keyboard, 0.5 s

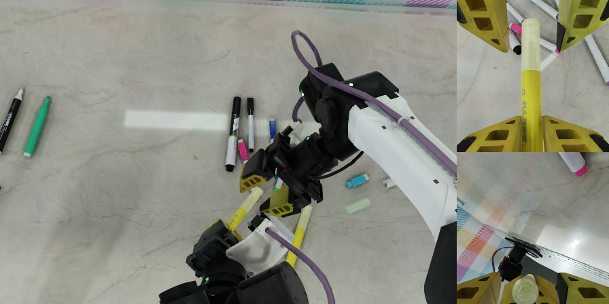R 45 662 174, -71 60 -36, 69 49 -53, 41. L 1 657 116, 4 69 72, 68 51 -53, 14. Camera 755, 0 94 35, 100 0 0

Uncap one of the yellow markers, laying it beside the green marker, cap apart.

R> d2 r1 w2 x41 L> r1 x14
